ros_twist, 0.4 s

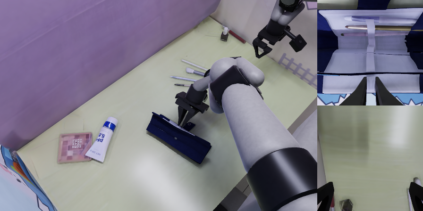R 288 -458 152, 0 -1 -100, 0 100 -1, 88. L 322 -39 95, -11 65 -75, -99 -15 1, 10. Camera 103 303 889, 35 -37 -86, -72 -69 0

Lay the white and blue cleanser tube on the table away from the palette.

right_twist: {linear: {x: -0.002, y: 0.000, z: -0.001}, angular: {x: 0.00, y: 0.00, z: 0.00}}
right_gripper: {position: 0.090}
left_twist: {linear: {x: 0.012, y: -0.014, z: -0.004}, angular: {x: -0.05, y: -0.03, z: 0.00}}
left_gripper: {position: 0.028}
